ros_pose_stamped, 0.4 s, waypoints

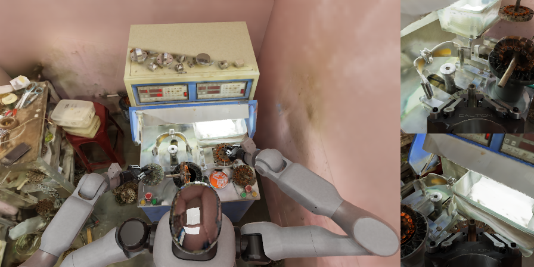R 411 -105 283, 53 47 -70, 70 -71 6, 13. L 319 235 189, 52 -59 -61, -75 -66 0, 13. Camera -107 -6 1263, 52 2 -86, 6 -100 2
right_pose: {position: {x: 0.4110, y: -0.1051, z: 0.2829}, orientation: {x: -0.849, y: -0.362, z: -0.365, w: 0.121}}
right_gripper: {position: 0.0128}
left_pose: {position: {x: 0.3190, y: 0.2351, z: 0.1885}, orientation: {x: 0.818, y: -0.370, z: 0.400, w: 0.182}}
left_gripper: {position: 0.0129}

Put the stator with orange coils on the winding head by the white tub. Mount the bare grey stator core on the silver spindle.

right_pose: {position: {x: 0.4287, y: -0.1142, z: 0.1585}, orientation: {x: -0.875, y: -0.323, z: -0.354, w: 0.061}}
right_gripper: {position: 0.0000}
left_pose: {position: {x: 0.4212, y: 0.1843, z: 0.2295}, orientation: {x: 0.828, y: -0.347, z: 0.406, w: 0.169}}
left_gripper: {position: 0.0000}
